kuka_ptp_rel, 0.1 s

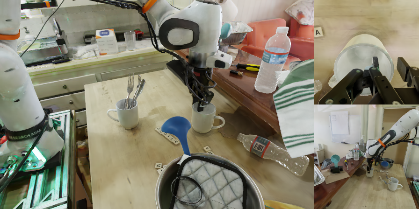R joints 23 21 -33 -121 17 139 -21, 570 -92 84, 0 0 -100, 0 100 0, 36. Camera 254 -590 496, 25 78 -57, 94 -33 -5

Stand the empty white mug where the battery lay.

GRIP(36.2)
